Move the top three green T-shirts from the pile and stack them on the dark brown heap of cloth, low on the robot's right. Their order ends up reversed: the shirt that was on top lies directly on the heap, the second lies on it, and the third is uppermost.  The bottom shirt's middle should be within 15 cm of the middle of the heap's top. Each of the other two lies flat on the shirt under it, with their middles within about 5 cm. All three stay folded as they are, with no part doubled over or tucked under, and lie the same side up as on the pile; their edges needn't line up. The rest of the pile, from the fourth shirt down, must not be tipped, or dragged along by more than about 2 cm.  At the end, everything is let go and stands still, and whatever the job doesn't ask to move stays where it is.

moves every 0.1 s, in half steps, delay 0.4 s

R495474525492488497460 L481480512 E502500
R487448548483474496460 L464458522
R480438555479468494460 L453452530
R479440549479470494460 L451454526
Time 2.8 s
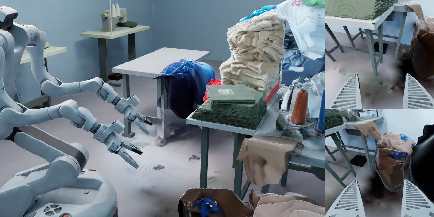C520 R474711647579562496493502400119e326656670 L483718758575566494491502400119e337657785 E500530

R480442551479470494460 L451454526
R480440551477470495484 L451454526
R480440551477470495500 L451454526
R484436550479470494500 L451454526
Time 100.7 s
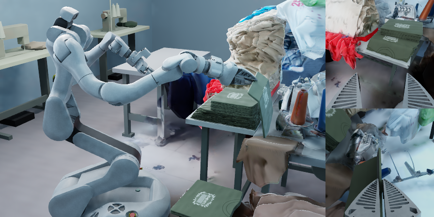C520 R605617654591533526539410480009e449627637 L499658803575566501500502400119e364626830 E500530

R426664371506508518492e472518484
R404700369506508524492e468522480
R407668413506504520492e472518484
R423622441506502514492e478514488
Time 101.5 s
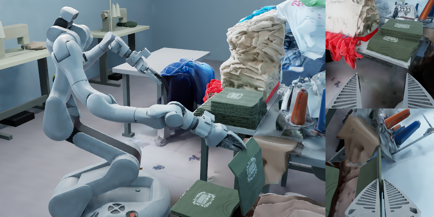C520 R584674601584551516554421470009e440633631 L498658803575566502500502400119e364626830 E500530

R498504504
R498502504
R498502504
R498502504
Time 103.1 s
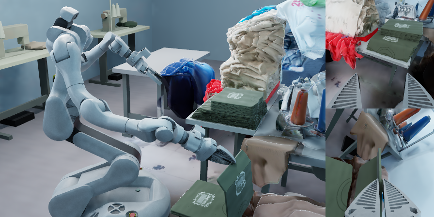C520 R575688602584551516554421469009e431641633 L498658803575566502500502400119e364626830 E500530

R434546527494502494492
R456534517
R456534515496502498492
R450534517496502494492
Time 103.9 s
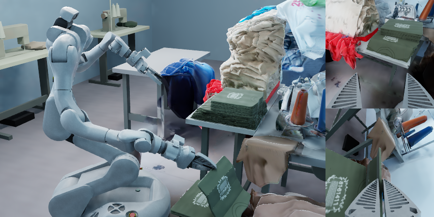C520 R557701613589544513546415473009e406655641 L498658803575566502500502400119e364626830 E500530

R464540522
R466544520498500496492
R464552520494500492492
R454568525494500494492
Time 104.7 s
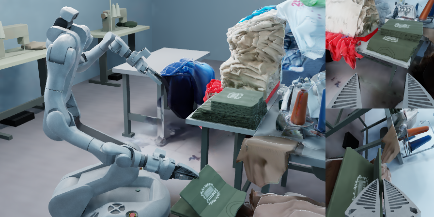C520 R539717622593534510535409479009e389659648 L498658803575566502500502400119e364626830 E500530

R482532508498500500492
R486526506
R488524506498500500492
R490520504
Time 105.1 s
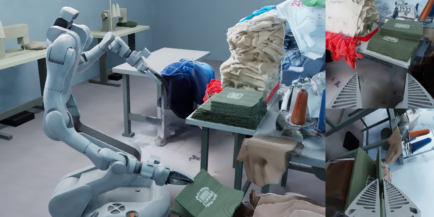C520 R535724624594531509533407481009e387659649 L498658803575566502500502400119e364626830 E500530

R492516504498500500492
R494514504
R494516504498500500492
R494516502
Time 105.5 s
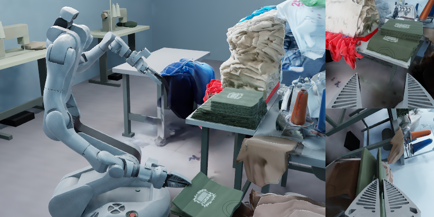C520 R532728625595531509532407481009e387659649 L498658803575566502500502400119e364626830 E500530

R496512502
R500506500
hold
hold
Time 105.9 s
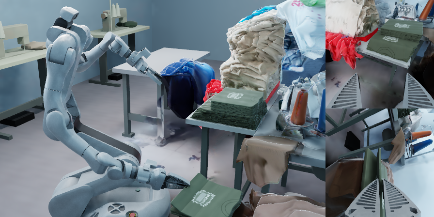C520 R531730626595530509531407482009e387659650 L498658803575566502500502400119e364626830 E500530

hold
hold
R500502500498500500519
R498502500498500498518
R486498506500500500516
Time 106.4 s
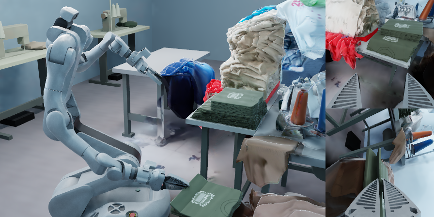C520 R530731626595530509531407482009e387659650 L498658803575566502500502400119e364626830 E500530

R476496512
R460484519500502500505
R450474519500502500505
R452442517502502504523
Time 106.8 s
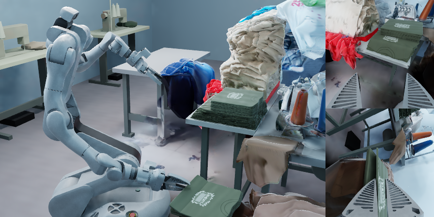C520 R530731627595530509531406483024e386659650 L498658803575566502500502400119e364626830 E500530

R460414511504502506521
R472394508506500510537
R478394504508500516528
R486388502510500516540
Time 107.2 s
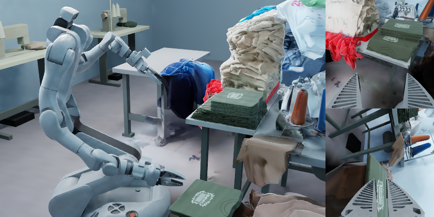C520 R524726632595531509532407483034e377658653 L498658803575566502500502400119e364626830 E500530

R490386502510502514527
R496430498506502508514
R498474496
R498500494
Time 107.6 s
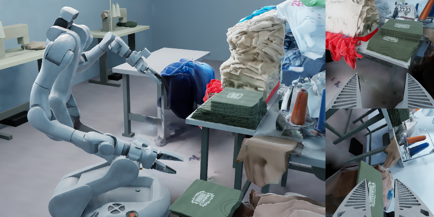C520 R520706633592539511540411478079e365656656 L498658803575566502500502400119e364626830 E500530

R498498494
R498498494
R498498496
hold
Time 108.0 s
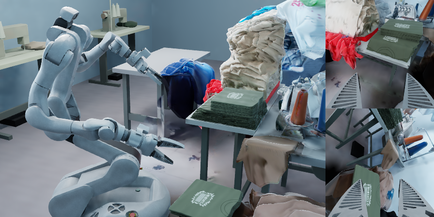C520 R519695634589543512545414475099e363655656 L498658803575566502500502400119e364626830 E500530

hold
hold
hold
hold
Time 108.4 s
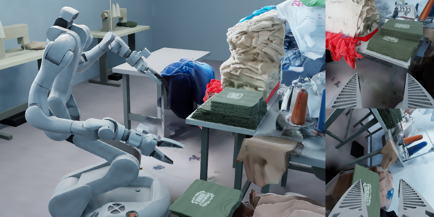C520 R519695634589543512545414474099e363655656 L498658803575566502500502400119e364626830 E500530

hold
hold
hold
hold
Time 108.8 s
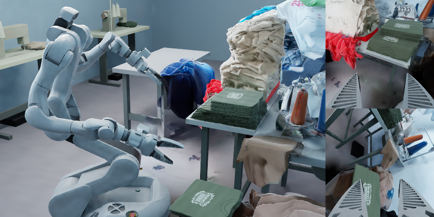C520 R519695634589543512545414474099e363655656 L498658803575566502500502400119e364626830 E500530

hold
hold
hold
hold
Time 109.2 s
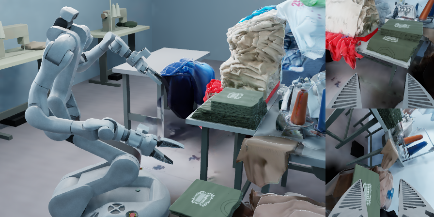C520 R519695634590543512545414474099e363655656 L498658803575566502500502400119e364626830 E500530

hold
hold
hold
hold
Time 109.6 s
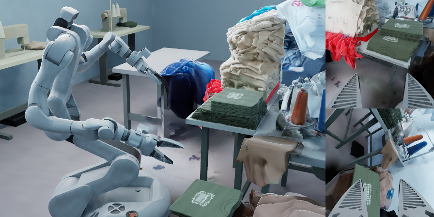C520 R519695634590543512545414474099e363655656 L498658803575566502500502400119e364626830 E500530

done
